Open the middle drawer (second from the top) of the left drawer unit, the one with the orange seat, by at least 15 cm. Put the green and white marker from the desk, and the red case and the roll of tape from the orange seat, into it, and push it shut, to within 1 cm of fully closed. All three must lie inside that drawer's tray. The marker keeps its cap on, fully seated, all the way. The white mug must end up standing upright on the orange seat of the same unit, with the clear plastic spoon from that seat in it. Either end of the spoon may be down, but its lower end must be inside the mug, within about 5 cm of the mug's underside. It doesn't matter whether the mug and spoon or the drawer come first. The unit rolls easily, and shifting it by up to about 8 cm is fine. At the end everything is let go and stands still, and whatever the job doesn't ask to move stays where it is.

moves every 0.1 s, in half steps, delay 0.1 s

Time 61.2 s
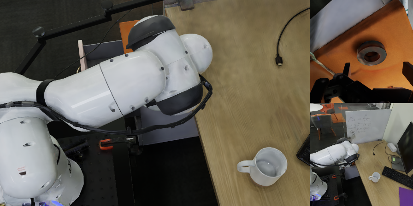C562 R491823450520589541410500543087e500673367

hold
hold
hold
hold
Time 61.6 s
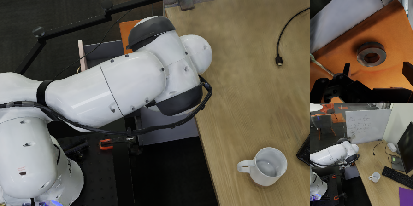C562 R491823450520589541410500543087e500674367

hold
R500522510
R501544520502498502500
R502560524
R502570522504498501500
R501566518
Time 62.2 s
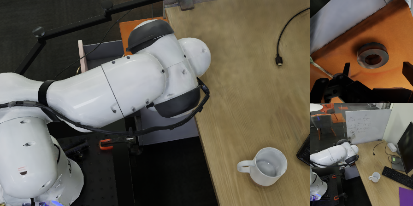C562 R492827452520589542410500543087e499678368

R503558516
R502542514504498499500
R504528513
R502516512
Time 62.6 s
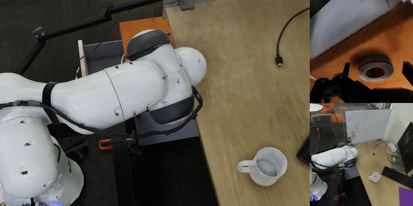C562 R492835453521588542410500544087e497687368

R502506510
R499502508
R497500507
R497498507e494498511
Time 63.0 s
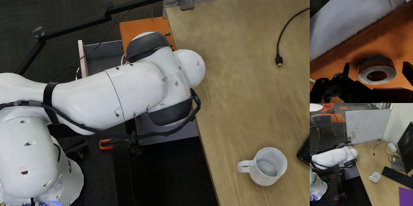C562 R493837454521588542410501544087e497689368

R495498507e494496511
R497500505
hold
hold
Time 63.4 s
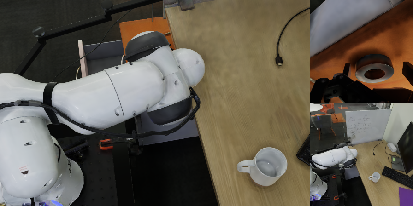C562 R492837455520588543409500542087e496689369

R501502496
R501500496
hold
hold
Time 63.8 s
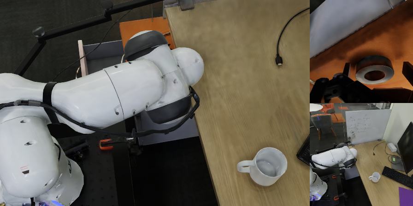C562 R492837455520588544410500543087e496689369

hold
hold
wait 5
R502498498500500500460
R500498498500500500460
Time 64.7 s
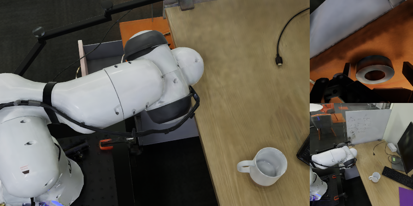C562 R493837455520588544410500543086e496689369

R500500498500500500460
R500500498500500500460
R500500498500500500460
R498500498500500500460
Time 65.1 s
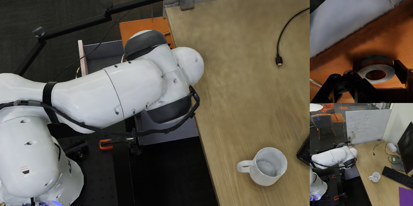C562 R493837455520588544410500543064e496689369

R498500498500500500460
R498500498500500500460
hold
hold
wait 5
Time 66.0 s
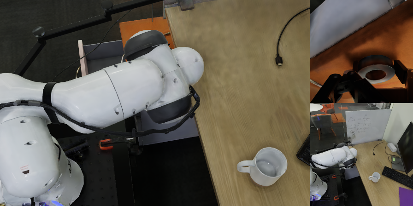C562 R492837455520588544409500542064e496688369

hold
R499478492498494498490
R496454487494488499490
R496442487491476495490
R496436490489464494490
R493442493485446486490
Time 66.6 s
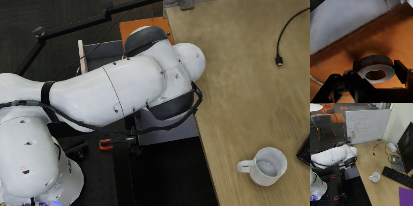C562 R491833453518588543407501537064e497684370

R485452497482432481490
R475464498481416471490e470446550
R468472502480404467490e461454556
R460482503479400463490
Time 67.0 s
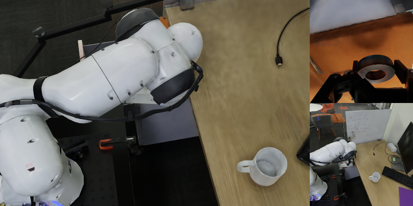C562 R489827452512590542401512504064e494675376

R458490501479400463490
R456498504481404463490e448482554
R455502510484406464490e451490547
R455508508484412468490
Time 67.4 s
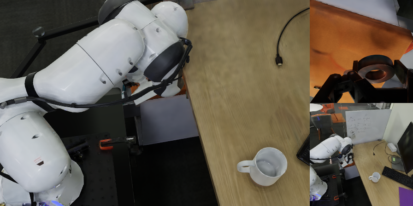C562 R483826452510592538414527456064e487670385

R460514501485420470490
R462518503487424472490e461508531
R463518509489426473490e464512529
R463520510490430475490
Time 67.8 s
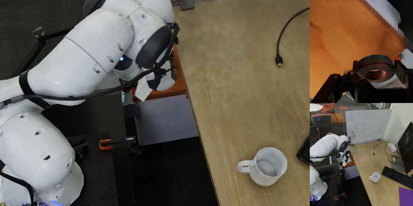C562 R477827451509593535443534425064e479670391

R467526510490432475490
R465530510490434475490e464526525
R462532515492434475490e465530522
R462536515492438477490
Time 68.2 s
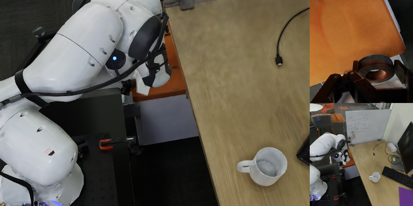C562 R472829451510594534474535410063e474670395

R468544512492440477490
R470550513494442475490
R468552516494442475490e466550516
R466556516494442475490e470554511
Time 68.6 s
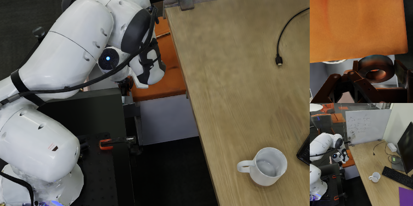C562 R468831452511594533505532405063e468671398

R470558515496442474490
R474564513495442472490
R474566515495440472490
R469570518494436468490
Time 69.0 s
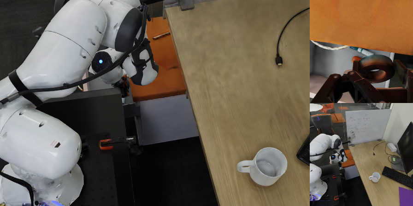C562 R464836452513594533534527410063e462675401

R465572520496432466490
R461578521498432466490e444576506
R459582519498432464490e449580501
R460586515500436465490
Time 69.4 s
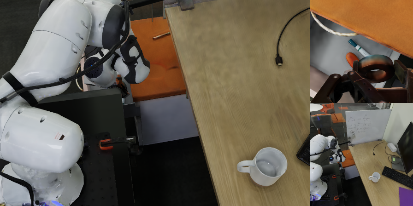C562 R460843454517592535564517425063e452681404

R465588510500440465490
R465588510504446465490
R461586511506448464490
R455580512509452468490
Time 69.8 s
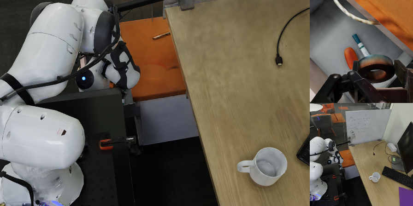C562 R455851455522588541584504446063e445688404

R451576509511454472490
R454572492506462479490
R459572475502470486490
R473558474501482492490
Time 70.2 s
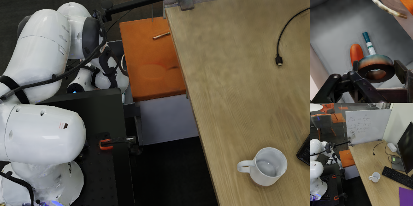C562 R448858456523584549593495464063e437695403

R487544484499488494490
R495532493501494496490
R498526498501494496490
R495524497
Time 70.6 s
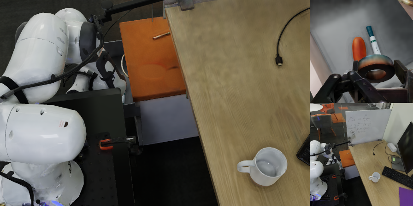C562 R447862454523583550595493468063e435699402

R495524495
R495524493
R493520495
R493512497
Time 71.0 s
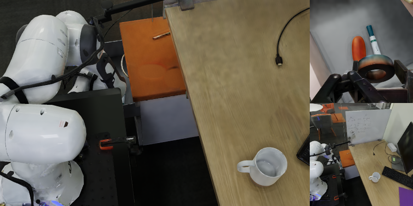C562 R447864453523583551595492470063e434701401

R494504501
hold
R503494504
R504494501
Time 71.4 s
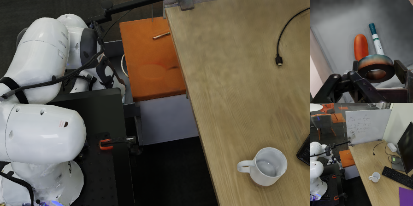C562 R445865453523583552595492471063e434703400

R504496497
R501496496
R499496496
R497496496
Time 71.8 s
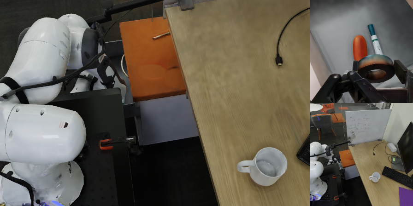C562 R446865453523582552595492470063e435702400

R497496496
R497496496
R499496496
R499496496
R500496498
R500496498
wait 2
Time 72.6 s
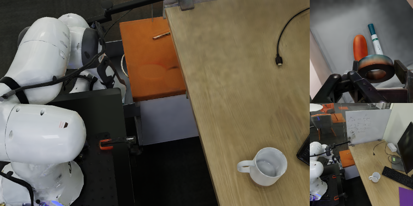C562 R446865453523583551595492470063e435702401

hold
hold
hold
hold
R500502502500500500514
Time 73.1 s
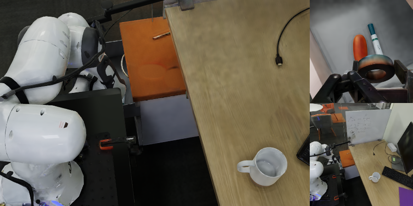C562 R446865453523583551595492470063e435702401

R500500502500500500514
R500500502500500500514
R500502502500500500510
hold
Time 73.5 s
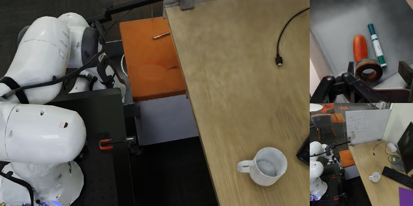C562 R446865453523583551595492470077e435702401

hold
hold
hold
hold
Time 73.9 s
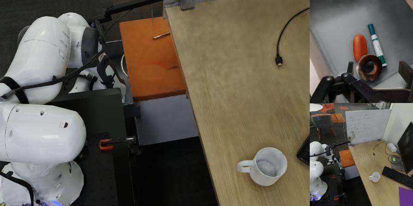C562 R446864453523583551595492470078e435702401

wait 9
R499482492497506505460
R500460488493510509460
R499456484490514514460
R500454480489518518460
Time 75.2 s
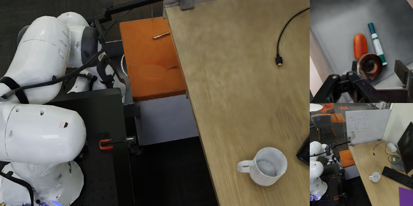C562 R445864453522584549595493469061e435701401

R498462466484522523460
R496474452479526528460
R484478444475522531463
R476478443475516531472e576476495
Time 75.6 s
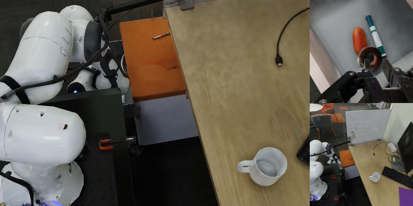C562 R445861449517590540593499462023e439697402

R467474451475506529482e574476493
R460468458474496527491
R453464462476486526500
R445462467478476526500e545488492
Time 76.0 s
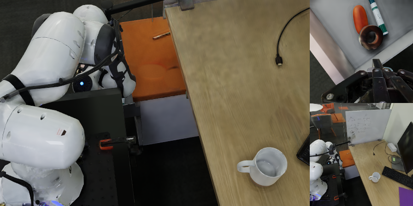C562 R441859440505597526591506459000e446696402

R438464470482466525500e539494491
R436466473484458525500
R437472475490456522500
R437480476493456519500
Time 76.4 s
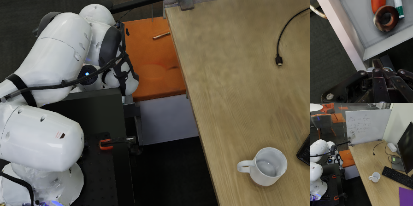C562 R432855434491599514596513473000e449695401

R440496480498462513500
R444508481501466508500
R456522491504470501500e493522493
R464530502508472497500e483524495
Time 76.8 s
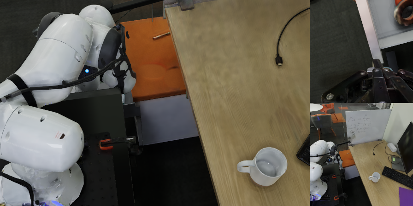C562 R424854431483598509598518491000e448697401

R469540495507478493500
R477550482504482489500
R487542486504488489500
R495528495505492491500
